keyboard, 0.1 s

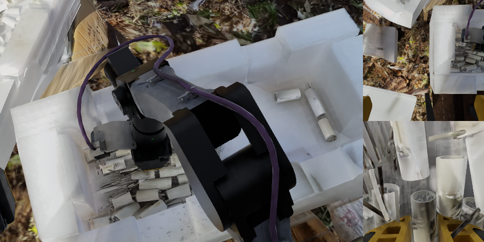R -61 871 334, -7 99 -8, -18 6 98, 20. L -246 509 139, -14 88 45, 94 -2 34, 93. Camera 887, 0 91 42, 100 0 0

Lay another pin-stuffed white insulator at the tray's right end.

R> d4 r6 s1 x10
